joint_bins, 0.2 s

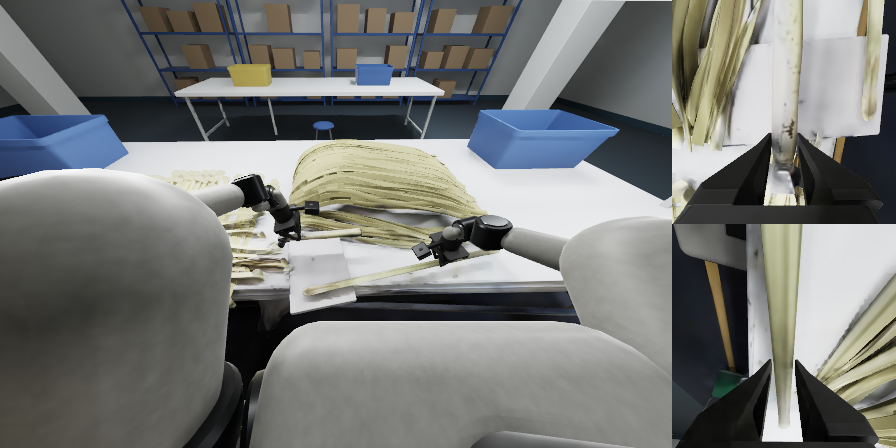R joints -15 76 -34 -130 -34 26 -75, 419 -288 53, 1 -11 -99, 98 22 -2, 28. L joints -42 62 -51 -113 6 36 -59, 479 187 113, 3 -30 -95, -99 -12 1, 31. Torso joints 639. Base. Camera 66 62 586, 70 0 -71, 0 -100 0

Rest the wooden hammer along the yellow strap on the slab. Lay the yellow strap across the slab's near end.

124 103 110 116 97 152 107 0 130 132 130 125 135 134 134 0 128 128 128 128
